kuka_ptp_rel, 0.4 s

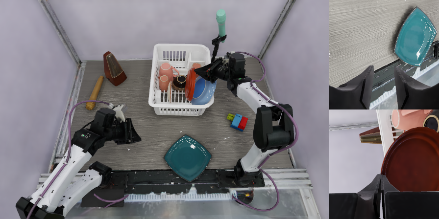R joints 6 97 68 5 -34 70, 452 -130 232, 69 64 -33, -18 -30 -94, 2. L joints -26 42 40 -47 18 -31, 148 155 158, 42 -55 -72, -16 -83 54, 33. Camera -176 16 958, 50 1 -87, -1 -100 -2

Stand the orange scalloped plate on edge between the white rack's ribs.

R: PTP_REL {A1 -0.29, A2 -0.05, A3 -0.30, A4 0.01, A5 0.07, A6 -0.05}
R: GRIP(0.0)
L: PTP_REL {A1 -11.73, A2 13.78, A3 -11.65, A4 23.46, A5 1.80, A6 -13.91}
L: GRIP(32.4)
